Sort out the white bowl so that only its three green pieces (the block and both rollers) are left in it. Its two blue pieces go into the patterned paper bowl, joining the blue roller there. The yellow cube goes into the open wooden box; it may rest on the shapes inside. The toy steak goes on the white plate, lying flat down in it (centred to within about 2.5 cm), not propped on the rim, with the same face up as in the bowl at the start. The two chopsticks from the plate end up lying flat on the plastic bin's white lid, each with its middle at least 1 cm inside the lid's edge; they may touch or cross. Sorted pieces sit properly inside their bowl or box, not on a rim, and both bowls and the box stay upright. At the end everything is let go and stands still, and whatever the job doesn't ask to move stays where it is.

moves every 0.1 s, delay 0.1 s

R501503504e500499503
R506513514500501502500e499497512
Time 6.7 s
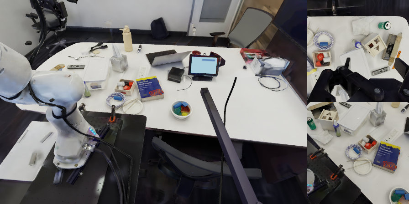C549 R383573432478598499404479518088e414506314

R513529528500503503500e498494527
R524549545500505505500e498491544
R536571558499507507500e500490563
R550591564499509508500e504492580
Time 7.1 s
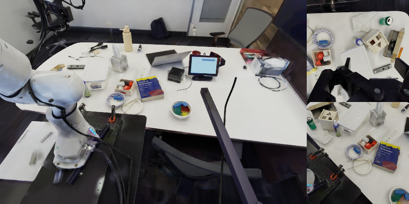C549 R387581440477597501405477522088e414505320

R563609564499512508500e510497592
R548582545499509506500e509500571
R556591537499510504500e514506574
R567602529500512502500e519514577
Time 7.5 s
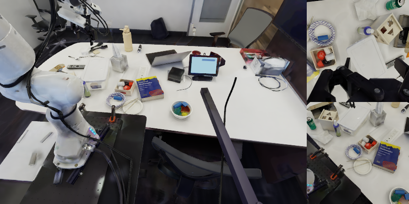C549 R403610455471596503410472533088e416504342

R584622518500515499500e527522584
R567596509499511499500e522520565
R572605494498512497500e528527567
R574607481498512496500e533534565
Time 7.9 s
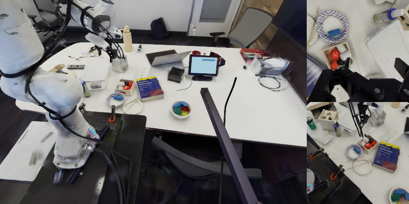C549 R425642460473596505415473546088e422509363

R580616464497513493500e539542565
R560587468497509495500e530533548
R557584458495509493500e532537544
R552576454495508493500e530538537
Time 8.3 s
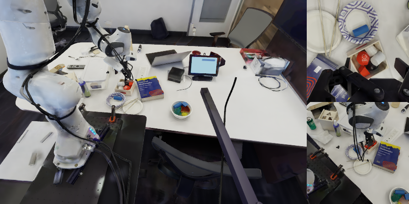C549 R447672450479598504420480557088e431519380

R550571448495507492500e530538533
R543562448495506493500e527535527
R531544461497504494500e520526519
R518524480499501496500e511515511
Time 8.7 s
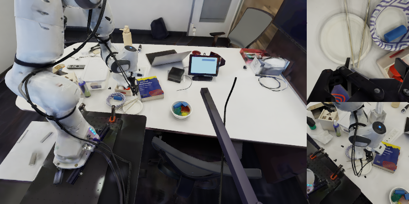C549 R461693434486599499424490565088e439529389

R508508494
R504499502
R503496505
R503496504
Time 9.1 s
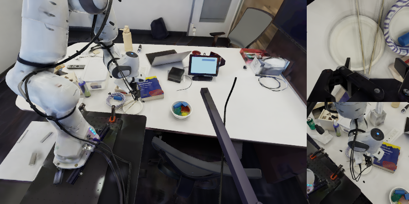C549 R464698430488599498425492565088e441532392

R503496504
R502496504
R501497503
R500497502
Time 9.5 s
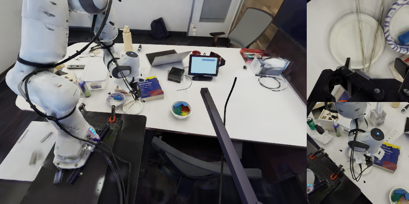C549 R464697431489599499424492565088e441532392

R500498500
hold
hold
hold
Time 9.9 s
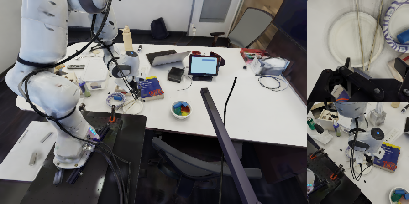C549 R464697431489599500424492565088e441532392

hold
hold
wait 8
R499504499500501500474
R499509497500501500474
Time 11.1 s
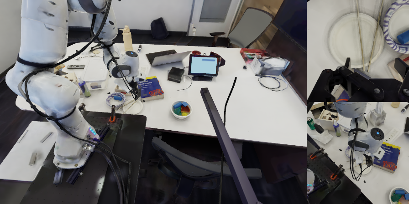C549 R464697431489599499424492565087e441532392

R498517496500501500476
R497523497500501500486
R497527498500501500495
R497525499
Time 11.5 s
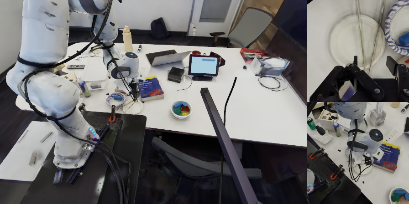C549 R464698430489599500425492565061e442533392

R498523502
R499521505
R500520507
R500520508
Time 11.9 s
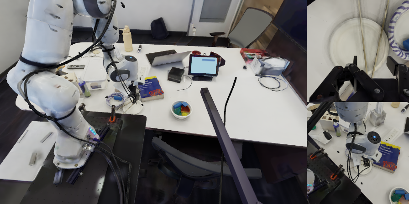C549 R463703428489599499425493566062e444536394

R500521507
R500521507
R500519507
R501516507
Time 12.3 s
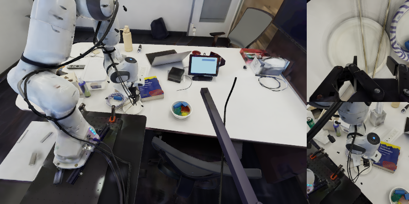C549 R463705428489599499425493566062e445538395

R501514507
R501512507
R500511507
R500510506
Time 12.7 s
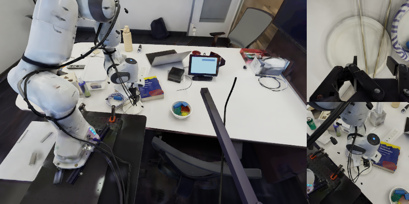C549 R463707428489599499425492566062e446540396

R500508504
R501505502
hold
hold
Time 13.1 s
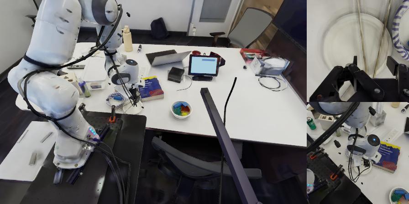C549 R463710430489599499425492566062e447542397

R500497500
R499497499
R499497499
R499497499
R499497499
R499497499
R499497499
R499497499
R499501499
R498505499
R498509498
R498512498
R499513497
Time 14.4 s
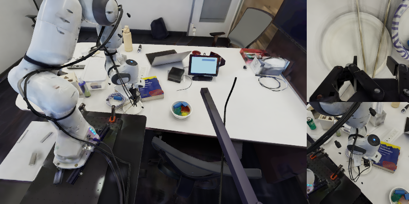C549 R462710430489599500425492566062e447543397

R499514497
R500512498
R501510500
R501509501500500500460
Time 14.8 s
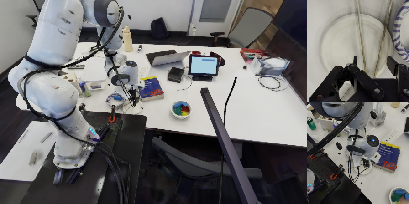C549 R462711429489599500425492566062e448544398

R501508501500500500460
R501508501500500500460
R502506501500500500460
R501504502500500500460
